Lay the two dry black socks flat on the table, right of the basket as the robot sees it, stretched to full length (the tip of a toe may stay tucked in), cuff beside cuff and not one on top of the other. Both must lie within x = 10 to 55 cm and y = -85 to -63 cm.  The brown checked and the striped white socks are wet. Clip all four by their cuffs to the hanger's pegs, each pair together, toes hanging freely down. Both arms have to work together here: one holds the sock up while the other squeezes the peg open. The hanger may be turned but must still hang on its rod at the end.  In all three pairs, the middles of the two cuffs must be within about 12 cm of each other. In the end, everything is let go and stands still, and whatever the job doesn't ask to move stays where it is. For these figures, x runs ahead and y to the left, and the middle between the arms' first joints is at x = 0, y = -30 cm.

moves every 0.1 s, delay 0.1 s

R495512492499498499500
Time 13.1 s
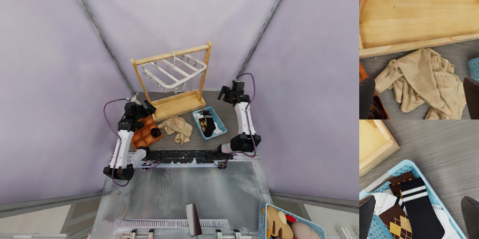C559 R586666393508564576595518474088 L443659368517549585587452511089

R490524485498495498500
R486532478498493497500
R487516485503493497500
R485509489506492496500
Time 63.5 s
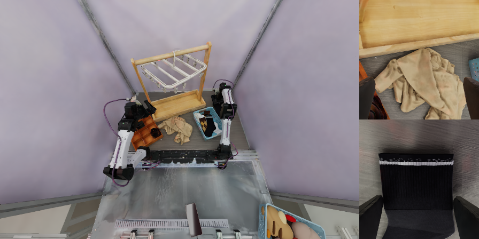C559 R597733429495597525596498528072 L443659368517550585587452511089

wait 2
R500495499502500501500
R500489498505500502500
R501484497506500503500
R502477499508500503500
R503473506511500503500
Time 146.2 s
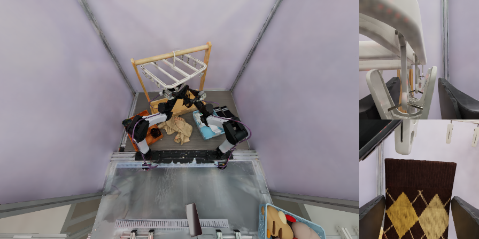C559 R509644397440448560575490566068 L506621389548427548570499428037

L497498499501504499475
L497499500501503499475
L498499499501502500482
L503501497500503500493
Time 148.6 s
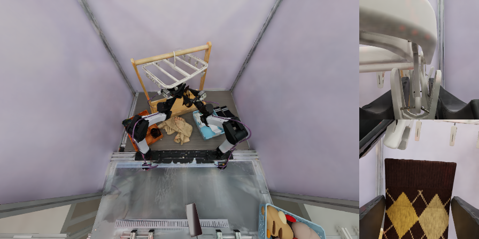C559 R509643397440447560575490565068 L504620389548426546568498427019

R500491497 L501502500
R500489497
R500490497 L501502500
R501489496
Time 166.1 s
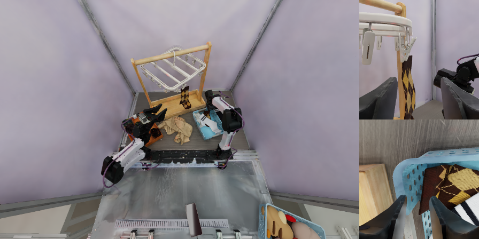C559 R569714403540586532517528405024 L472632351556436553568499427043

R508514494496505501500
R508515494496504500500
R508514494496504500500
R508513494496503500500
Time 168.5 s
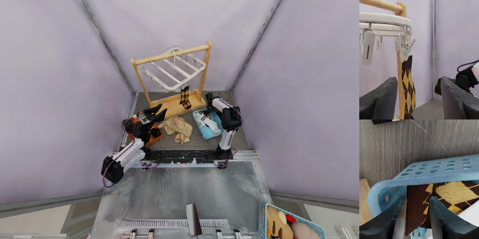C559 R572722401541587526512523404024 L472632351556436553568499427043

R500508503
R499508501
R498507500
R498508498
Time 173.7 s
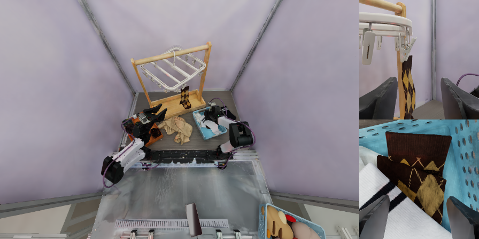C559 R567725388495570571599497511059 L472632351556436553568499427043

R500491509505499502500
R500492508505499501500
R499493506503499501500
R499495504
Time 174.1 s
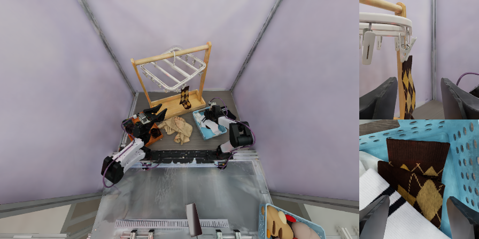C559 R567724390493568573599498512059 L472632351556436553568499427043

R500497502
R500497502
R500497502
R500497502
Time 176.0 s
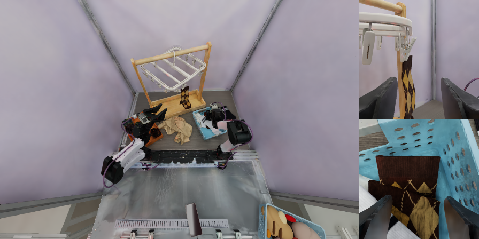C559 R569727395498550587600498503053 L472632351556436553568499427043

R498497511511504503500
R496499504507503502507
R494503499504502502507
R492506496502502501514
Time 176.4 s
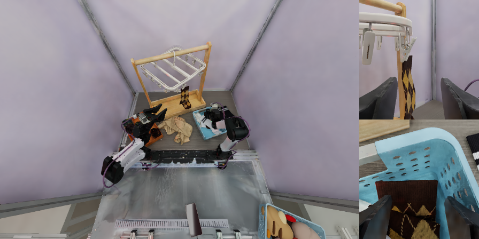C559 R569724400499542591600499501057 L472632351556436553568499427043

R493509494500501501509
R493510493499502501514
R494510493499502501509
R495510493499502501506
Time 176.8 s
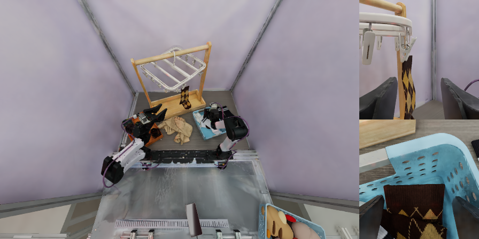C559 R567724400499540592600499501073 L472632351556436553568499427043

R497510494
R499509494
R499509494
R499508494
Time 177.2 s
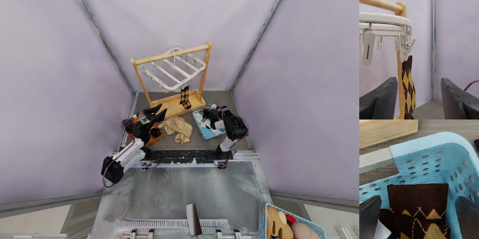C559 R566724400500540592600499501076 L472632351556436553568499427043

R499508494
R499508493
R499507494
R500504496
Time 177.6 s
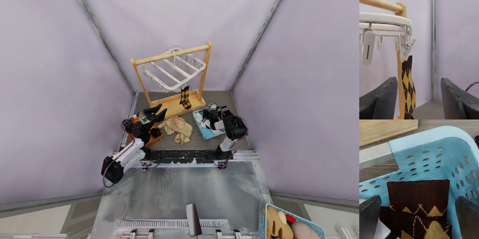C559 R566726399500540591600500500076 L472632351556436553568499427043

hold
hold
hold
hold
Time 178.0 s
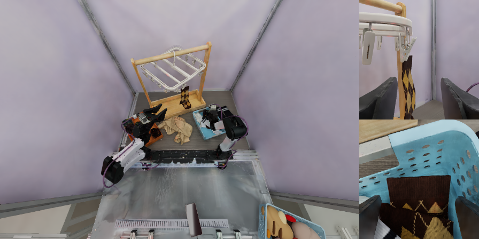C559 R566726398500540591600500499076 L472632351556436553568499427043

R500503502
R500504505
R499505506
R499504508
R499501511
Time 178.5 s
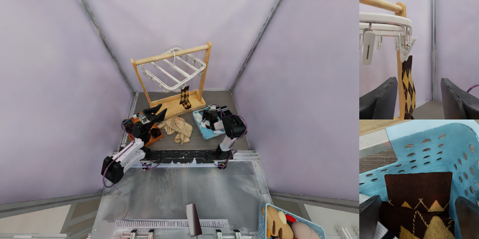C559 R566729398501542591600500499076 L472632351556436553568499427043

R499498513
R499495513
R499493511
R499492510502499500494
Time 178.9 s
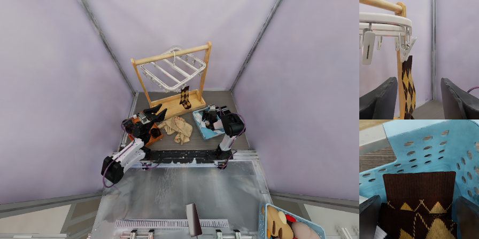C559 R566731399501542591600500499076 L472632351556436553568499427043

R500492509502499500494
R499492509502499500489
R499493509502499500489
R500494508501499500489
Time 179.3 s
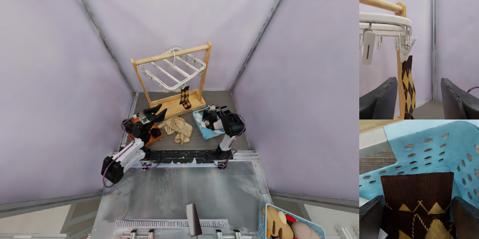C559 R565730400500541591600500499067 L472632351556436553568498427043

R500497505500500500489
R500500501499499500494
R501502499499500499494
R501503498499500499494
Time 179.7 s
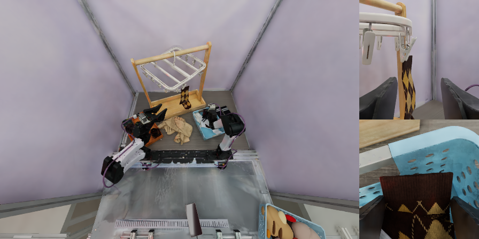C559 R565728402500540592600500499066 L472632351556436553568498427043

R501502498499500499504
R501502498
R500502499
R500502499
hold
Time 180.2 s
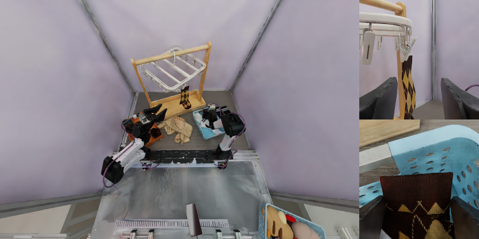C559 R565729402500540591600500500066 L472632351556436553568498427043

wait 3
R501496494
R501491488
R501482484
R501472481
R500464482
R499462482
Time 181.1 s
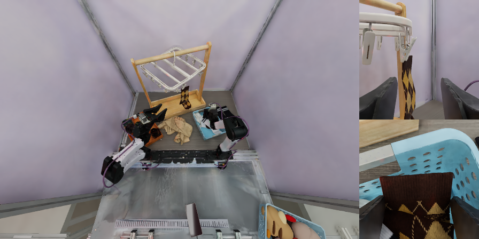C559 R566722399500540592600500500066 L472632351556436553568498427043

R498463481499499500500
R497461482500498500500
R497453484505495501500
R496446486509493501500
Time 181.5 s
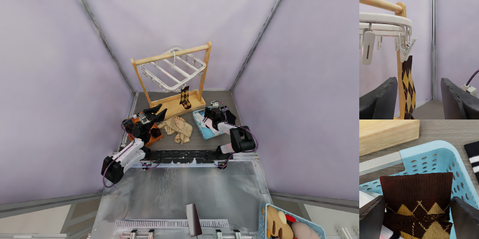C559 R566710395500538592600500500066 L472632351556436553568498427043

R496442486512490502500
R497440487513489502500
R498439487513489502500
R496439487514488502500
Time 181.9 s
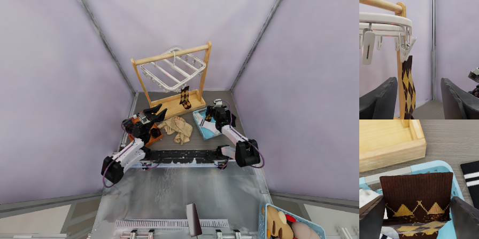C559 R566691390491526596600501509066 L472632351556436553568498427043

R494438486514487501500
R494439486514487501500
R494457490510490501500
R494474494506492501500
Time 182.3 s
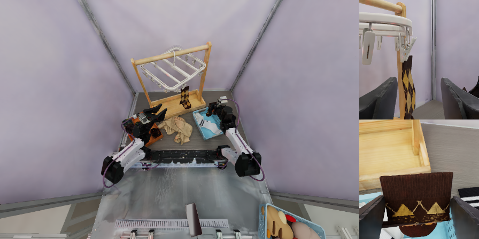C559 R566673387481512598598500519066 L472632351556436553568498427043

R494491497502495501500
R496497498501497500500
R498494499
R498493500
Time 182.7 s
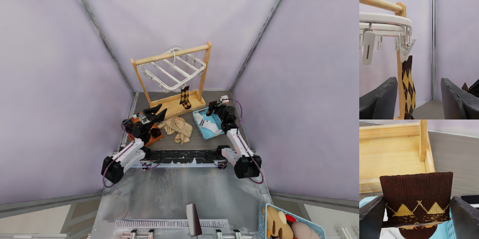C559 R565673387478512597597501522066 L472632351556436553568498427043

R499493500
R500493500
R500493500
R500493500
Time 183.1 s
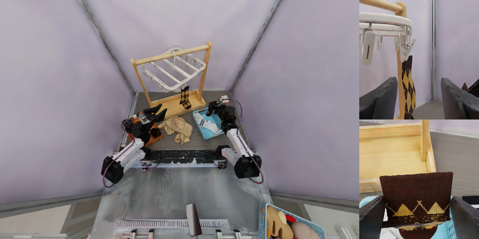C559 R564673386477512597597501523066 L472632351556436553568498427043

R501494500
R501495501
R500496501
R500496501
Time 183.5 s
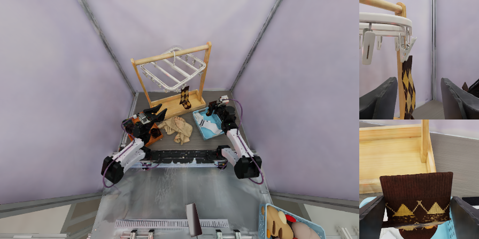C559 R564672386477511597597500523066 L472632351556436553568498427043

R500497501
R500498501
hold
hold
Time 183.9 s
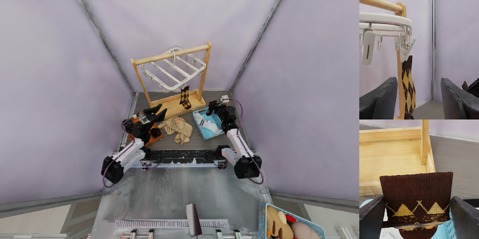C559 R564671387477510597597500523066 L472632351556436553568498427043

hold
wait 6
R488494494503496503500
R475487489507492505500
R470484486509490506500
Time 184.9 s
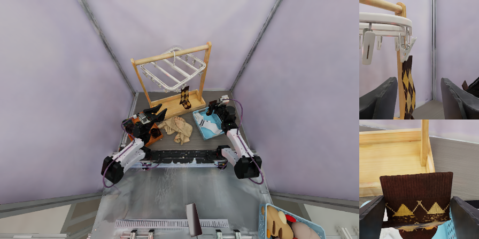C559 R564670386476508597597500524066 L472632351556436553568498427043

R464482483511488507500
R463487482511488508500
R466492484508489507500
R464490484509489508500
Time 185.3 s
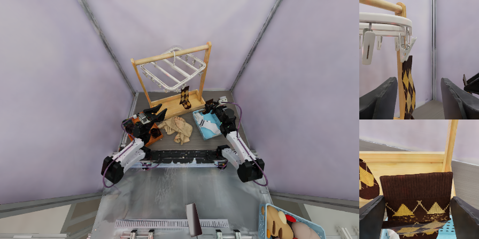C559 R553662382464494593593501536066 L472632351556436553568498427043

R464487484510489508500
R467489485509490508500
R466490487508491508500 L501500501
R465490489508492508500 L502500502
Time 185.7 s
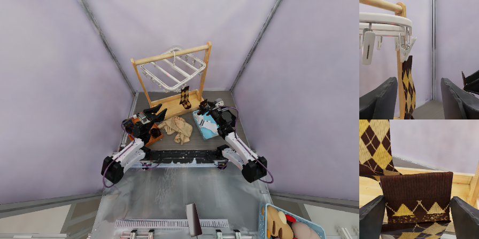C559 R541656377453481586587501548066 L472632351556436553568498427043

R465493491506493507500 L502499502
R463497494505493506500 L503496502501499499500
R463499497504495506500 L504495503
R461497498504495505500 L504495505501498499500
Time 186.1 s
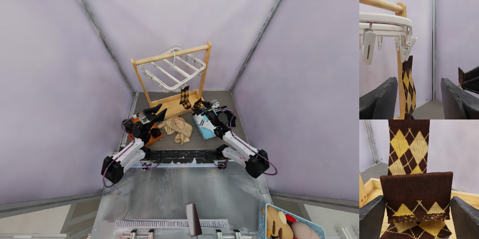C559 R526651375445471578581503558066 L472633351555436554569498427043

R460494498504496505500 L505493505502498500500
R461487498506497506500 L506489504503497499500
R460480499507497507500 L506485503504497499500
R474482500506499506500 L504486501504498499500
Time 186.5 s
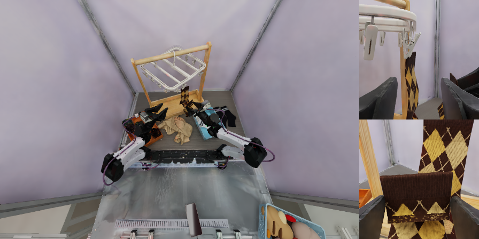C559 R511652374440468573576504565066 L474633354555437556570497428043

R476484502505500505500 L503486502504497499500
R478485503505500505500 L503487502503497499500
R474487504504499504500 L505486503503498499500
R476493503503498503500 L505486502503498499500
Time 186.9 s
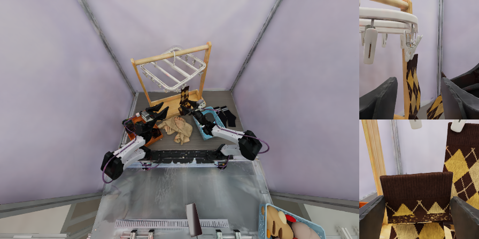C559 R504649375440463571575504566066 L475632355554437556571498430043

R482495505 L503489502503498499500
R487494505 L502491499503499499500
R488495506 L502491498503500499500
R490497505 L501489496504500499500
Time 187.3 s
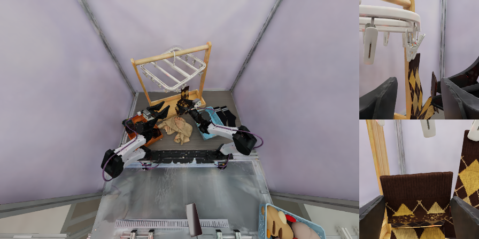C559 R498648377440460569574504567066 L476633357553438558572497431043

R490499505 L501489496504500499500
R490500504 L501491497503500499500
R490500504 L501494498
R491500503 L501498500
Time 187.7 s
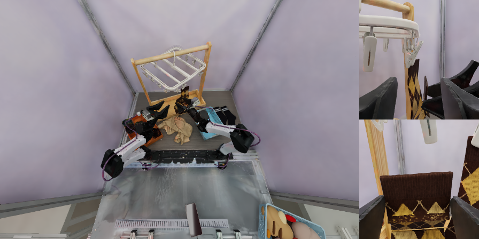C559 R496647380440459569574504567066 L476630356552436556572499431043

R493501501
R495502500
R496502499
R496501498
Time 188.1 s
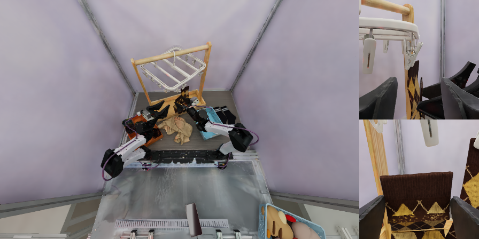C559 R495647381440459569574504567066 L476630356552436556572499431043

R497501498
R497501498
R497502499
R498502500
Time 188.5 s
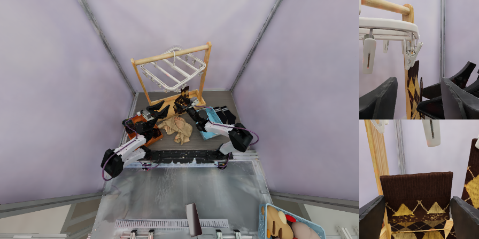C559 R495647380440459569574504567066 L476630356552436556572499431043

R499502501
R499502501
R499502500
R499502500
